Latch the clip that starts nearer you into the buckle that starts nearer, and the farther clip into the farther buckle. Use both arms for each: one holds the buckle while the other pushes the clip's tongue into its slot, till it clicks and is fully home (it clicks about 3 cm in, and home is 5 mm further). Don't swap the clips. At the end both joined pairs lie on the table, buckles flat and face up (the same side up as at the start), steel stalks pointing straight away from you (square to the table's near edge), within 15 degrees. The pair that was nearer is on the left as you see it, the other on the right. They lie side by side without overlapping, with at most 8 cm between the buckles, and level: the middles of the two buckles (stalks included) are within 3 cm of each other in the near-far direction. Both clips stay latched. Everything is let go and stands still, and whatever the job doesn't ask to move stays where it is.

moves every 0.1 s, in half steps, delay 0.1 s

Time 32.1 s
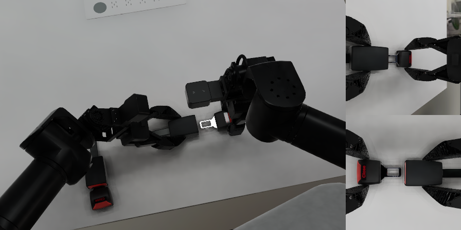C570 R536722328494600499481500598050e597641273 L508722323581557516519501402049e433642241

R484500497 L499506496
R484500497 L499504496
R482500496 L499504496
R484500497 L499504496
R484500497 L499504496
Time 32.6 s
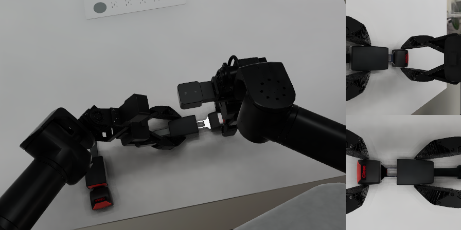C570 R532722328494600499481500598050e594641273 L508722323581557516519501402049e433642241

R484500497 L499506496
R483500495 L499504496
R481500494 L499504496
R477500493 L499504496
R475498493 L499504496
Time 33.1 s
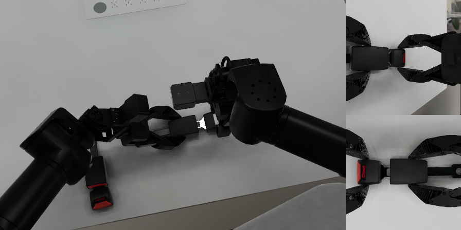C570 R529722327494600499481500598050e591641274 L508722323581557516519501402049e433642241

R479498494 L499504496
R482500496 L499504496
R484500497 L499504496
R485498495 L499504496
R489496496 L499504496
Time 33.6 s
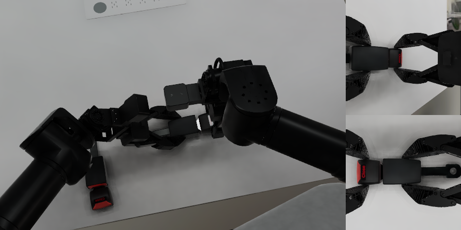C570 R526723327495600499482500598050e589642274 L508722323581557517519501402049e432642241

R495496497 L499504496
R498496498 L499504496
R502498498 L499504496
R506498499 L499504496
R508500502 L499504496
